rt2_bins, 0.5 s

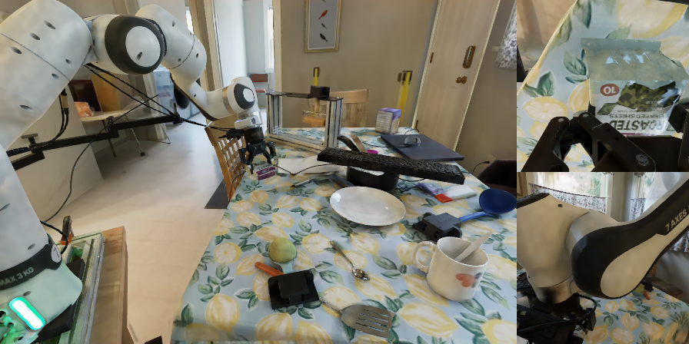R 637 275 65, 3 -34 -94, 100 9 0, 77. Camera 289 -526 482, 35 83 -43, 91 -41 -6

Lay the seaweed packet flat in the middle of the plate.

0 139 111 138 127 129 143 35
